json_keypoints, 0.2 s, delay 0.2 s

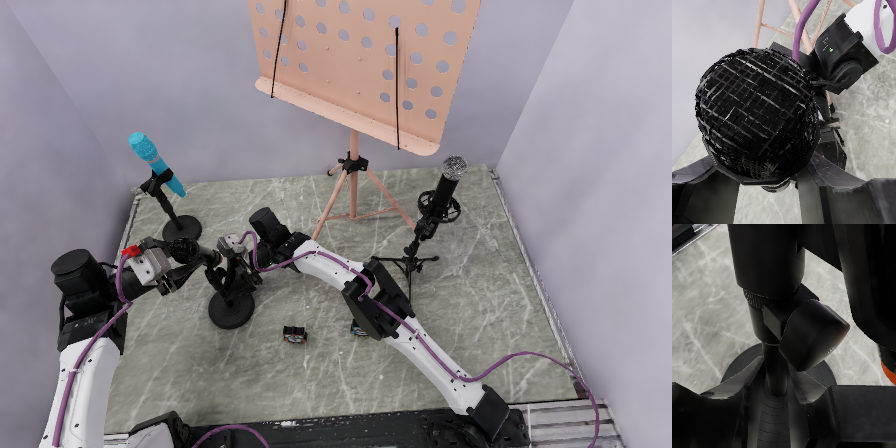R 322 233 76, -55 82 -14, 83 55 -4, 16. L 317 243 277, 59 -80 -9, -76 -52 -39, 37. Camera -84 -25 924, 57 -2 -82, -6 -100 -2
{"right": {"points": [387.5, 134.4, 92.1, 306.6, 223.5, 76.6, 336.4, 243.1, 75.2]}, "left": {"points": [246.2, 339.5, 287.2, 295.1, 228.2, 266.0, 338.4, 257.6, 287.9]}}

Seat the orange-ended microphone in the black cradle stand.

{"right": {"points": [387.4, 134.5, 92.1, 313.1, 227.9, 76.3, 329.8, 238.9, 75.6]}, "left": {"points": [253.1, 344.5, 241.7, 318.9, 245.5, 222.7, 334.4, 256.7, 228.2]}}
